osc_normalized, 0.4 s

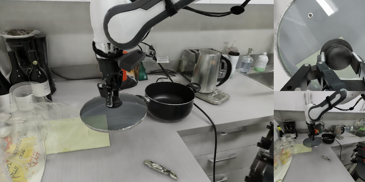R 674 273 182, -3 -4 -100, -30 95 -3, 47. Camera 256 654 515, 56 -69 -46, -77 -64 2

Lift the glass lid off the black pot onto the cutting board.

[0.000, 0.011, -0.316, 0.000, 0.005, -0.002, 0.85]
